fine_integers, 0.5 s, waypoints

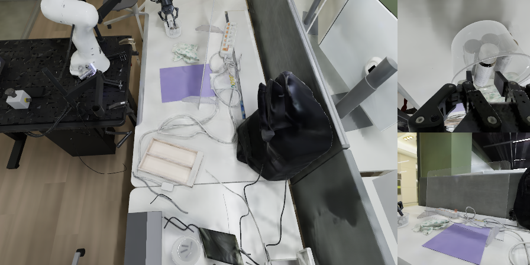R 431 332 69, 17 -59 -79, 99 9 14, 40. Camera 522 -1002 1092, 3 46 -89, 100 -6 1
43144,33163,6878,17557,18359,-4378,4022

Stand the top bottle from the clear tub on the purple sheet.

42920,33246,6438,17546,18624,-4170,3973
